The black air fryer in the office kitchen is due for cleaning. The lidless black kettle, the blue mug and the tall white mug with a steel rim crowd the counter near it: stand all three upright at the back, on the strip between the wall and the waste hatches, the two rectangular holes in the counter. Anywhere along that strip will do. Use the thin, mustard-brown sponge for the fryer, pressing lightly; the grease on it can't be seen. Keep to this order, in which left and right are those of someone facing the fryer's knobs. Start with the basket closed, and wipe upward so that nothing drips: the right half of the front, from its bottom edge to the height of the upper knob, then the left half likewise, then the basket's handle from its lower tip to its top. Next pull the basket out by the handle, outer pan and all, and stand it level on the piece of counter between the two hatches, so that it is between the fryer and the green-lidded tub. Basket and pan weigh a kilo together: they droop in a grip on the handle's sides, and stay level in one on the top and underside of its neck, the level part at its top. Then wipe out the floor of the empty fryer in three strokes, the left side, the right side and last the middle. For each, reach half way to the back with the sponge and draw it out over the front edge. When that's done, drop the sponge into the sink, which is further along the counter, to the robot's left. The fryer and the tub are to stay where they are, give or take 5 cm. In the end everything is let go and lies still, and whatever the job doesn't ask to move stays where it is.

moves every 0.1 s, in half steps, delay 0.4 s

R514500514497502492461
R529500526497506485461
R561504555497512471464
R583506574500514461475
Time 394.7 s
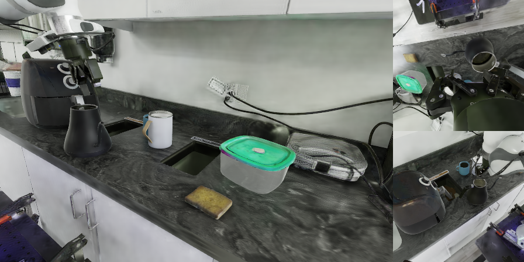C520 R421540404523597501423518561088e367438297

R597512587513514462485
R598514586527514468495
R594516572540512478500
R581520571549508487500
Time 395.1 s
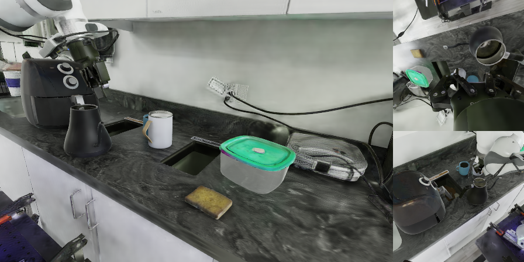C520 R430540411538593498431530566059e369437306

R568520558547504498500
R555520550544504504500
R533510535529504504500
R520504523518502502500
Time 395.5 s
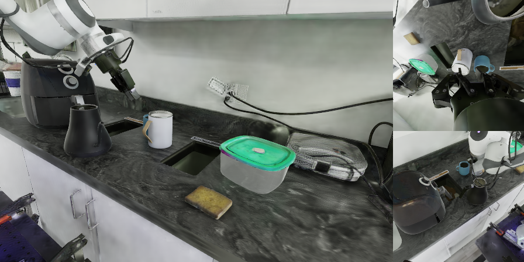C520 R449543428555582513444525579049e379436321

R505498511508502502500
R502498503
hold
hold
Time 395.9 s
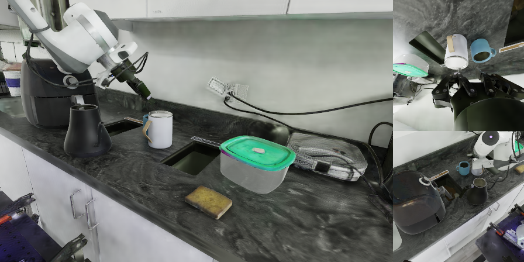C520 R460546437555577533447502584049e388436327

hold
hold
R502510503
R507520507
